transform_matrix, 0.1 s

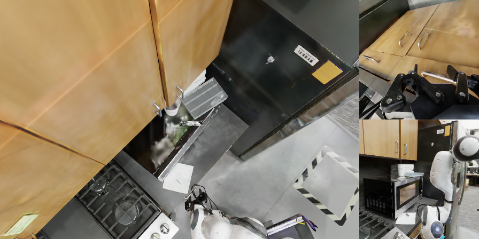R 427 211 -104, 66 -24 -71, -10 91 -40, 74. Camera 437 300 1589, 26 -10 -96, -37 -93 0
matrix: -0.746 -0.095 0.659 0.427 -0.331 0.912 -0.243 0.211 -0.578 -0.399 -0.712 -0.104; gripper: 0.074

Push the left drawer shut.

matrix: -0.744 -0.103 0.660 0.439 -0.344 0.906 -0.247 0.214 -0.572 -0.411 -0.710 -0.097
